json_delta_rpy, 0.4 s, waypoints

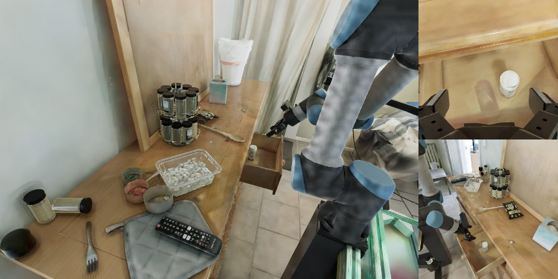R 343 -346 300, 62 6 -78, 0 -100 -8, 85. Camera 231 607 806, 36 -76 -54, -89 -46 6

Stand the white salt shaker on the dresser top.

{"arm": {"position": {"x": -22.0, "y": -11.0, "z": -18.2}, "rotation": {"roll": -4.5, "pitch": -3.5, "yaw": 1.4}}}
